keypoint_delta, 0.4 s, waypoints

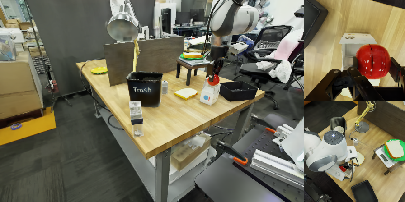R 316 290 743, 1 100 1, -70 1 -72, 52. Camera 445, -1 49 87, 100 2 0

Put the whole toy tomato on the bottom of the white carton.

R499541514470501470525500527
